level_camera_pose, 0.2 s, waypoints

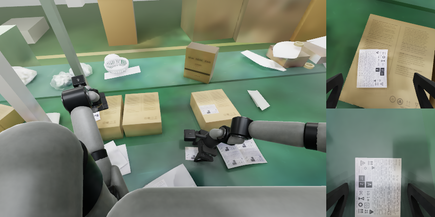R 134 623 351, -44 90 3, 5 -1 100, 77. L -305 468 475, -28 72 63, 91 0 40, 90. Base. Camera 640, -1 71 70, 100 1 0
R533656338456590503505499600077 L424617369472572563591500540090 B500500500

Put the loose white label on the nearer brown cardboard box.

R533657338456590503505500600078
